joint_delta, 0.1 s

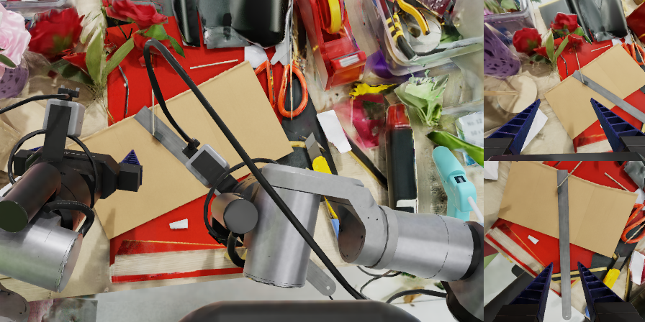R joints -42 -24 58 -119 -31 95 -56, 265 6 73, 22 22 -95, 72 -69 0, 50. L joints 4 22 -7 -136 16 86 78, 339 213 104, 56 -11 -82, -15 -99 3, 103. Camera 170 4 1009, 16 0 -99, -1 -100 0

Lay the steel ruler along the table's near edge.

R504506511531512472491499
